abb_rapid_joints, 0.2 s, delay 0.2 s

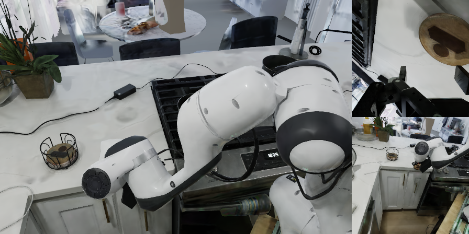R joints 65 5 -45 -131 -63 127 70, 565 41 69, 39 -66 -64, 25 75 -61, 66. Camera 75 481 767, 44 -65 -62, -82 -57 1
MoveAbsJ [64.5,5.5,-44.9,-130.6,-62.7,126.7,70.0], vmax, fine, tool0;
g_MoveTo 66.3;

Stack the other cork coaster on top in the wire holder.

MoveAbsJ [70.6,8.4,-40.3,-135.5,-72.7,114.3,71.7], vmax, fine, tool0;
g_MoveTo 65.8;
